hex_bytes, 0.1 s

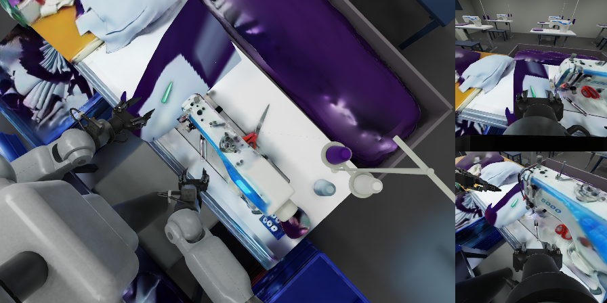R -115 1191 -10, 0 86 51, 100 1 -1, 56. L -275 1127 208, 51 64 57, 78 -7 -62, 63. Camera 1280, 0 100 5, 100 0 0

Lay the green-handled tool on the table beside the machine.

83581A86D7FB7EC8038017A27F08698467597B761E
